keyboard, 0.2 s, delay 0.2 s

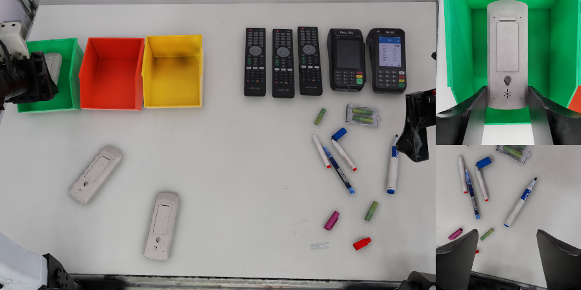R 322 528 251, -14 83 54, 97 0 24, 74. L -426 646 447, -4 71 71, 100 0 6, 49. Camera 703, -3 91 42, 100 4 0

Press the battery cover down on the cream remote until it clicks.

L> f3 x19
